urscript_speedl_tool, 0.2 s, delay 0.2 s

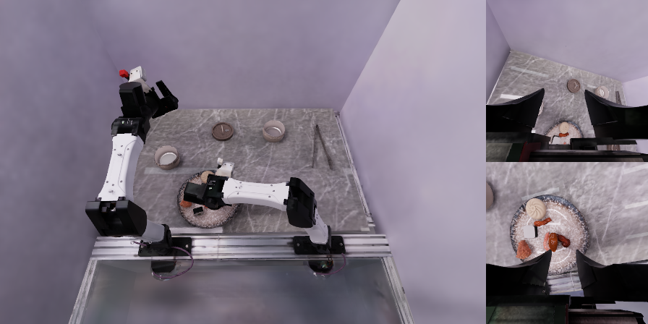R -70 829 352, 7 77 64, 98 6 -19, 53. L -279 604 616, 5 35 93, 93 -36 9, 89. Camera 954, 2 86 52, 100 -2 0

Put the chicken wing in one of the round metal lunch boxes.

speedl(in_tool([-0.027, -0.035, -0.008, -0.02, -0.04, 0.03]), a=5) # right
rq_move(104) # right
speedl(in_tool([0.000, 0.000, 0.000, 0.00, 0.00, 0.00]), a=5) # left
rq_move(0) # left
